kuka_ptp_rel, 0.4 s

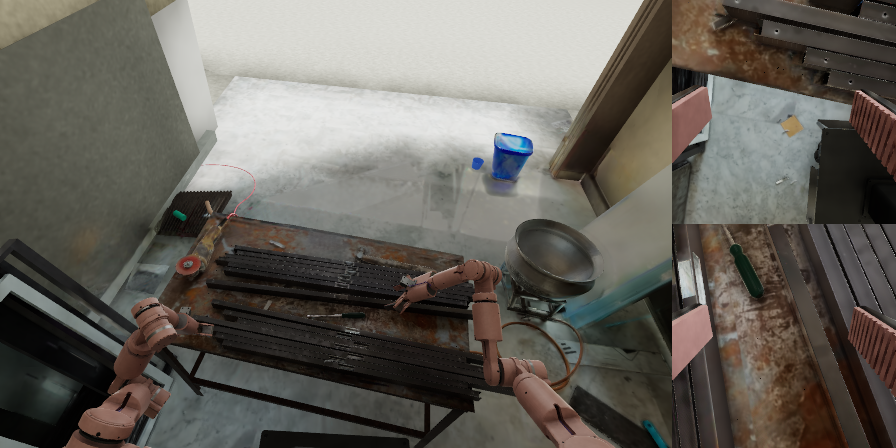R joints -47 83 105 -65 38 97 -58, 551 -160 122, 16 56 -82, 91 -40 -9, 81. L joints -111 -75 102 -140 -29 137 -50, 382 444 147, 25 1 -97, 2 -100 -1, 81. Camera -56 25 1187, 66 1 -75, 4 -100 3

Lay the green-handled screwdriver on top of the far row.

R: PTP_REL {A1 6.96, A2 7.26, A3 -3.73, A4 16.33, A5 -4.94, A6 -9.59, A7 -10.96}
